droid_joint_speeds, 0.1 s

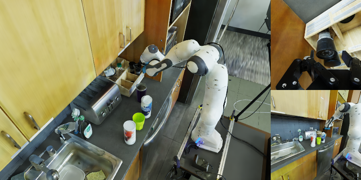R joints -5 13 -17 -121 -18 166 30, 652 -254 293, 47 -31 -83, 56 83 0, 69. Camera 80 853 1282, 34 -61 -72, -88 -48 0

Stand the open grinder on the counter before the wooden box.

[-0.02, 0.07, 0.02, 0.04, 0.02, 0.04, -0.01, 0.21]
